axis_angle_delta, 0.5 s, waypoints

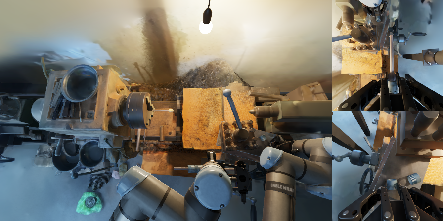R 468 -575 163, -1 21 -98, 100 6 1, 29. L 420 -252 383, -2 -13 -99, -100 9 0, 25. Camera 506 -167 1050, 24 11 -97, -7 -99 -13

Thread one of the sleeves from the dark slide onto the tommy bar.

right position: -1.0 0.0 2.5; rotation: -0.64 0.27 0.72 0.5; gripper: 0.0
left position: 0.0 0.0 0.0; rotation: -0.72 0.06 0.69 0.3; gripper: 0.0
